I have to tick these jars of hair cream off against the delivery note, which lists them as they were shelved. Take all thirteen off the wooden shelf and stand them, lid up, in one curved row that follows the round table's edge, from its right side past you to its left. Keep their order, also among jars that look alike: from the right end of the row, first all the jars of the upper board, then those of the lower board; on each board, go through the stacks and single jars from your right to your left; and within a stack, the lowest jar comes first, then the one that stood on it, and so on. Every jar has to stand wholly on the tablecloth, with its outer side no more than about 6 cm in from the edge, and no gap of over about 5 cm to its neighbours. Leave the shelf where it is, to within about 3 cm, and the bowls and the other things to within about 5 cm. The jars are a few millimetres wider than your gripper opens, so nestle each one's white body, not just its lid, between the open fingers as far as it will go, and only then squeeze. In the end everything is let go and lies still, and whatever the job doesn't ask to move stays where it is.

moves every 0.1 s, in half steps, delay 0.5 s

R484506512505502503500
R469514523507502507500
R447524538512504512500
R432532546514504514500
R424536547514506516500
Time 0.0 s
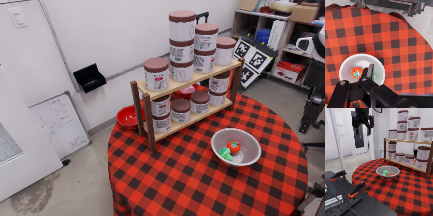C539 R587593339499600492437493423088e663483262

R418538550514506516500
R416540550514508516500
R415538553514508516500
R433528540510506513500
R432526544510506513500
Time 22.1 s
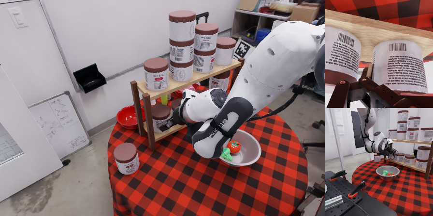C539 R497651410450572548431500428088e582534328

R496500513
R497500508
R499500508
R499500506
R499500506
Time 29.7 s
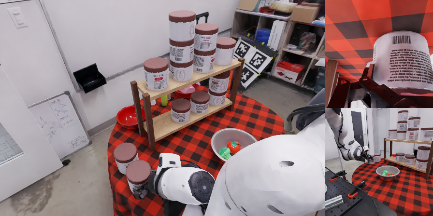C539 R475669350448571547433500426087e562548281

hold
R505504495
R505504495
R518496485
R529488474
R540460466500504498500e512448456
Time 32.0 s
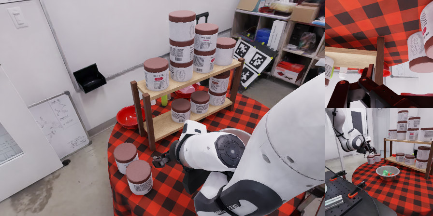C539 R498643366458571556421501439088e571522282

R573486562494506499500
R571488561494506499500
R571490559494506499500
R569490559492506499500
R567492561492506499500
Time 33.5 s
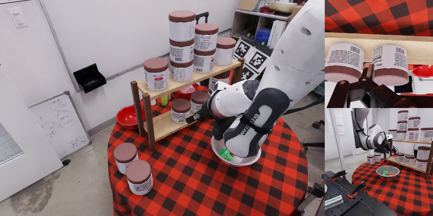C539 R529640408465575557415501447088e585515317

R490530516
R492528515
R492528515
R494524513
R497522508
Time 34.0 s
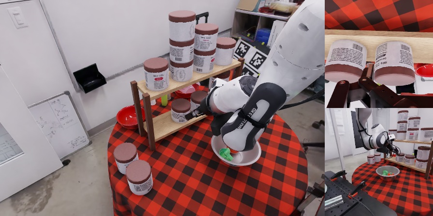C539 R528641412465575556415500447088e586517320

R499520504
R500518500
R502516498
R502516498
R502514498
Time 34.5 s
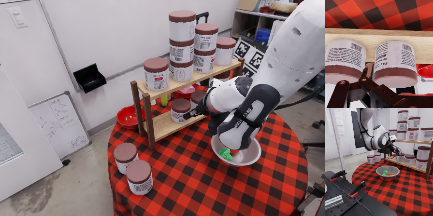C539 R527643414465575556415500447088e585519321

R500510500
R500506500
hold
hold
hold
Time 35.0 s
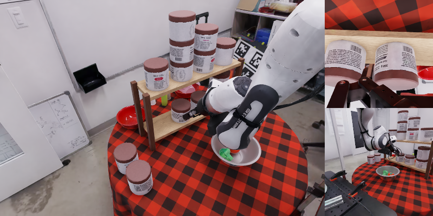C539 R527645414466577555415500447088e585520322

hold
R495508509502500502500
R490518518
R480536533507500503500
R474546542509498505500
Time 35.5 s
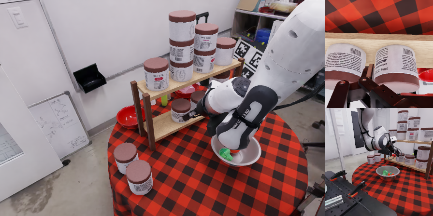C539 R527646415467577555415500448088e584522322

R473544540509498505500
R471538540509498505500
R471526540507500505500
R471516538507500507500
R475512534507500505500
R480508527505500505500
R481504525
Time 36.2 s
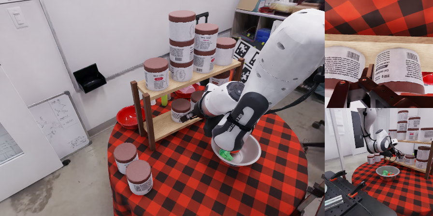C539 R524653420467576556415501448088e583528325

R483502523
R483500523
R485500520
R486500514
R491500509
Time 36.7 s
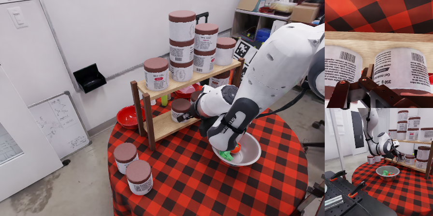C539 R521655425465574557415500448088e582534328

R493502505
R496502503
hold
hold
hold
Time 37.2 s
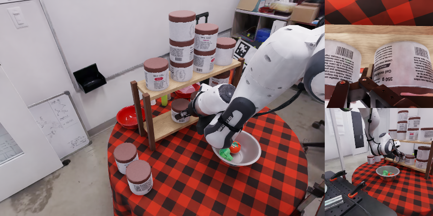C539 R519655428464573558415500448088e582537329

hold
hold
hold
hold
R500498500502498498460
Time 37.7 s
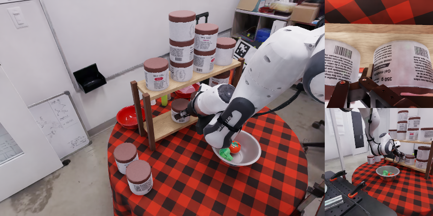C539 R518655428464573558415500448088e582537329

R498498500502500498460
R498500500502500498460
R498500502502500498460
R501482496502500498460
R507466491
R520456467
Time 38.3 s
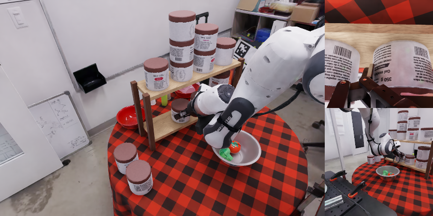C539 R518655428464573558415500448087e582537329

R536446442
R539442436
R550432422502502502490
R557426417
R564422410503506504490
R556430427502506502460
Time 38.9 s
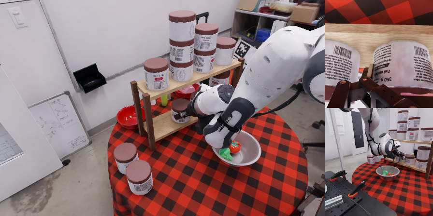C539 R519655427465574558415500448087e582535328

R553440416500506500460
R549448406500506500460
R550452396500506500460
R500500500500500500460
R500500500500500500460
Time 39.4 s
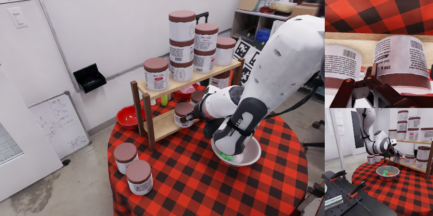C539 R525648415464573558415500447071e581527322

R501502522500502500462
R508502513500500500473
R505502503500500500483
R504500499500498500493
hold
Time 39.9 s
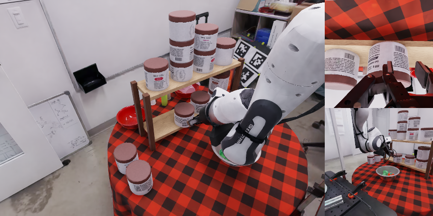C539 R526645406464573558414499448023e581520316

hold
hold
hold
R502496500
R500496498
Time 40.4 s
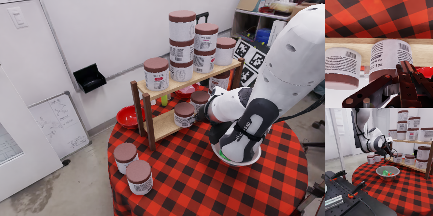C539 R526645407464573558414499449000e581521317

R500494498
R500494498
R500496498
hold
hold
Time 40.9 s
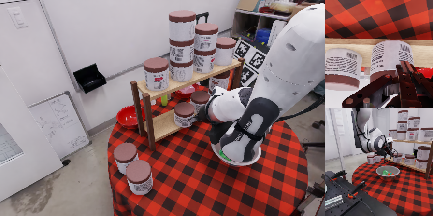C539 R527646408464573558415499448000e581521317

hold
R508498499498496498540
R514500500495492497540
R521500503493488495540
R527498504493486493540
R529498504493486493540
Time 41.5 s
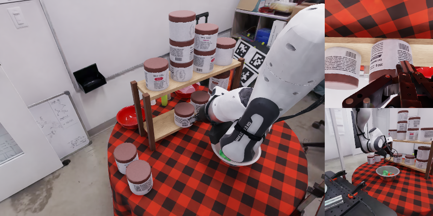C539 R527645408464573558415499448000e582521318

R526498498493488493540
R525500494491488491540
R525502490491488491534
R525504490490490489525
R521504493493494491515
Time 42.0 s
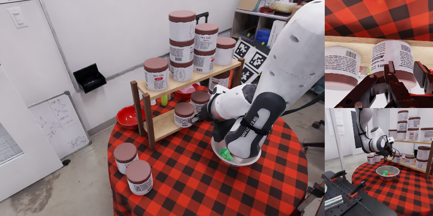C539 R529645409460575553420500441048e587519323

R515504492493498493505
R510506488495500495500
R508508487495500495500
R508508487495500495500
R510508488495502495500
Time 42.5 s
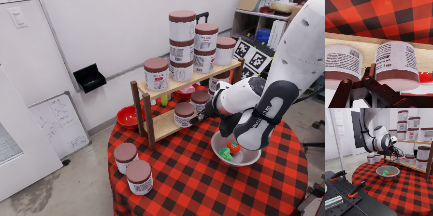C539 R532645410458577549424500435088e592517328

R509504493495502495500
R507502495
R504500497
hold
hold
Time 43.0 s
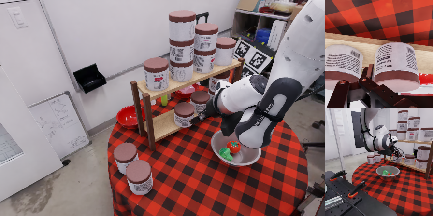C539 R532645409459578547425500434088e594516328

hold
hold
hold
R491510509502500502500
R484522516
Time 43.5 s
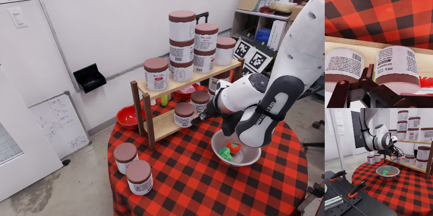C539 R533645409461579547424501435088e594516328

R472540530505500505500
R462554542507500507500
R462554546507500507500
R459550550507502509500
R459542550510502511500
R461534550510502513500
R464528546508504513500
R468522543508504513500
R469516539506506511500
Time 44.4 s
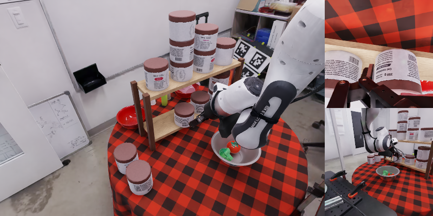C539 R530651411461579547425502434088e592520330

R471514536506506511500
R473512534506506511500
R475512534506504511500
R478514529506504511500e499538520
R481514525503504510500
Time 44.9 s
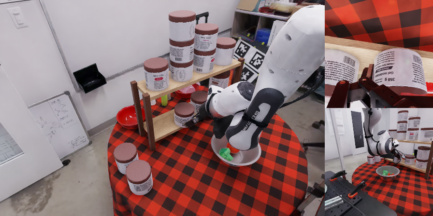C539 R526654416459577549426502433088e590527333

R485512522503504508500
R489512520505502507500
R493512519505502505500
R492512517505502505500
R492512515505502505500
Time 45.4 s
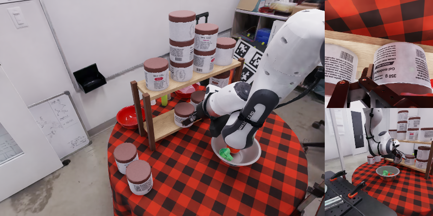C539 R524654418457576550425501434088e589529334

R493508511
R495504507
hold
hold
R502496500
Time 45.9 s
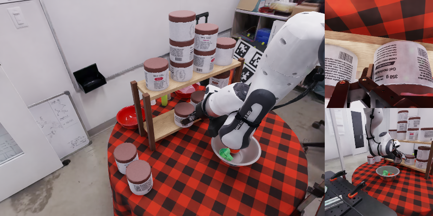C539 R523655420456574551424500435088e590531335

R504496499
R504496499
R504496499
R504496499
R504496499
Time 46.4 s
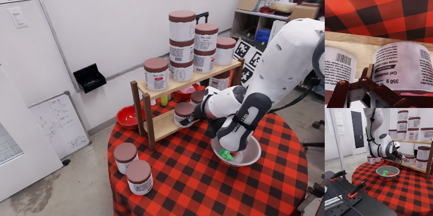C539 R522656421455573552424500435088e589533336

R504496499
R504496499
R504496499
R504496497
R502496498
R502498498
R501498496
R503498495
R503500495
R503500495
R501502496
R501502496
R500502498
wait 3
R498502498500500498460
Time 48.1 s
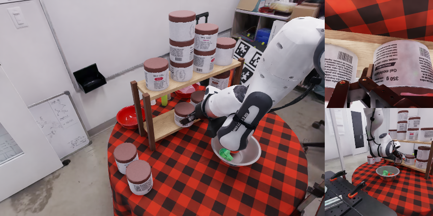C539 R522655421455573552424499435088e589533336

R498502500500500498460
R498502500500500498460
R498502500500500498460
R501486496500500498460
R505470491
R522460469500506498490
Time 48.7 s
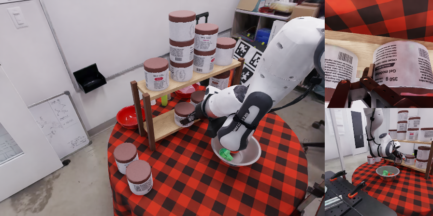C539 R522655421455573552424499435086e589533336

R537450448498510498490
R535450449498510498490
R538442440498512500490
R543438435500514500490
R553436430500516502490
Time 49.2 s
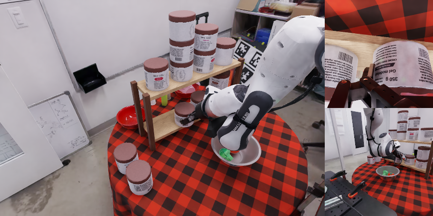C539 R523655420457574551424500435086e589530334

R539442446500512502490
R532442439501512504490
R529440435501512506490
R528438425503514506490
R516444443503510506490
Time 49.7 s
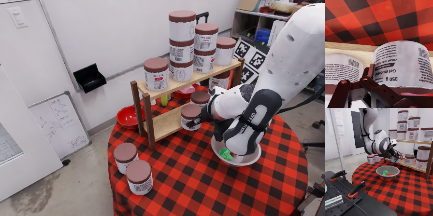C539 R531651409464577552419501442086e587521326

R495450438505508505490
R477454437505506507490
R466458428505506507490
R468462446505502507490
R460464445507502507490
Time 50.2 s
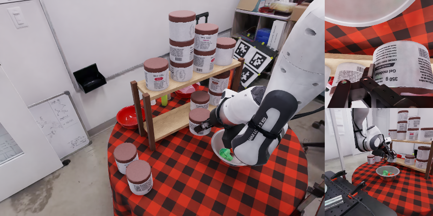C539 R538646396469580552415502448086e586513315

R454466448507502507490
R445466443507502507490
R451468456507500507490
R449472453507500507490
R449474453507500505490
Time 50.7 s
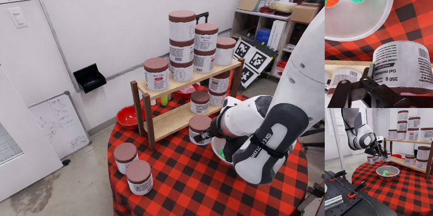C539 R535645382470580553414501449086e583510303

R444476447507500505490
R450476461507500505490
R443478458509500507490
R439480456509500507490
R432482451511500507490
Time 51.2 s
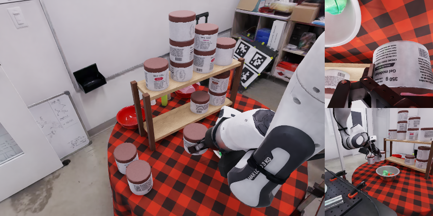C539 R528643369470579553413501450086e580509291

R437482467511498507490
R430482461511498507490
R428482462511498507490e488540403
R423482454511500507490
R429480468511500508490
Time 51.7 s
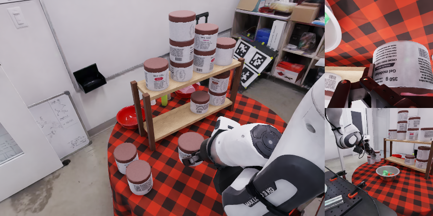C539 R522642356470579554413500451086e579510278

R426486460512502510490
R421494457512502512490
R417496453512504512490
R425494470512502512490
R426512476514502512490
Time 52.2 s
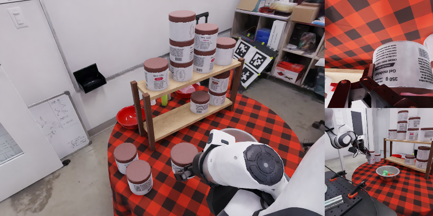C539 R515642344470579554414502449086e579513262

R425532482514502512490
R428540490512502512490
R432556502512502512490
R435570511512502512490
R444570518510502511490
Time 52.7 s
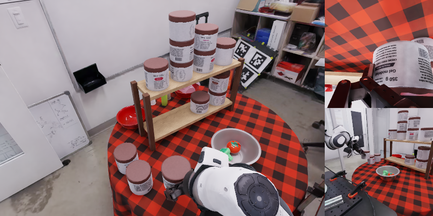C539 R507645331470578555414502449086e580523245

R447572522508500511490
R449564525506500511490
R449554525506500513490
R451538525506500513490
R452528521506500515490
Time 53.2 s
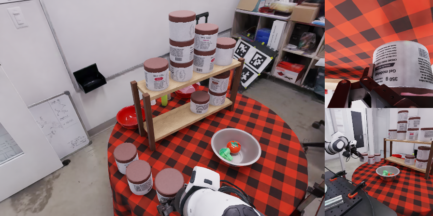C539 R503656328470576557414503450086e577534240

R456522516506500515490
R458516514506500515490
R462510516506500513490
R462508516506500513490
R464508515504500514490
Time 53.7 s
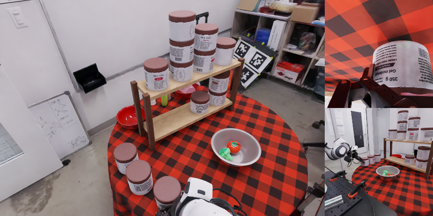C539 R501668330471577557414505450086e573545241

R464510515504500514490
R466510517504500514490
R468506517504500514490
R470506514504500514490
R471506512504500512490
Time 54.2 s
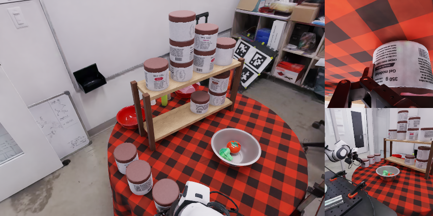C539 R500672330471576558414505450086e572549241

R473506512504500512490
R473506510503500510490
R473506510503500510490
R475504510503500510490
R483504508503500508490
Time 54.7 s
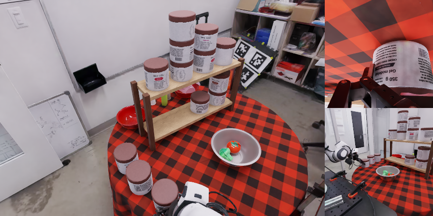C539 R499672331470576558414504450086e571550242

R491502505
hold
hold
R501500496
R503500495
